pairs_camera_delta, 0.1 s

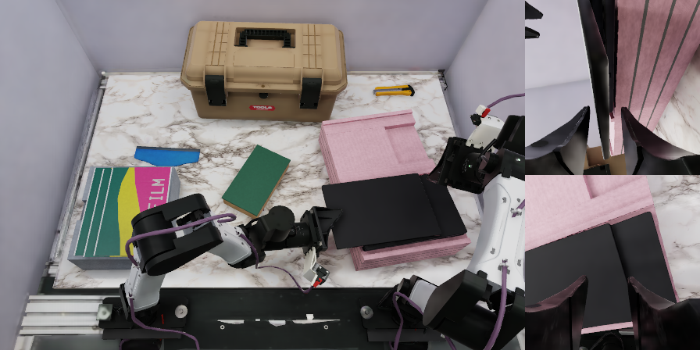R 405 3 855, -7 -15 99, 97 22 11, 44. L 176 105 917, 97 -3 25, -20 51 84, 31. Camera 960, 0 -49 -87

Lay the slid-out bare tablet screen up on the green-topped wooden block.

R: position x=-14 y=-32 z=-32 rotation rx=+4.1 ry=+0.4 rz=-6.9 grip=+13 | L: position x=+3 y=-6 z=-3 rotation rx=+0.8 ry=+0.9 rz=-0.3 grip=-1
